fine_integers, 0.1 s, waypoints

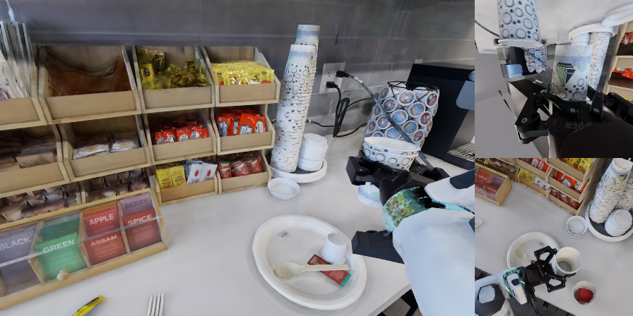R 504 118 210, 75 -66 -4, 66 75 0, 82. Camera 277 549 416, 79 -39 -48, -43 -90 2
50366,11832,21002,5795,15319,-5639,8209

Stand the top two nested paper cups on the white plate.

53437,15903,20002,4981,16338,-4594,8248
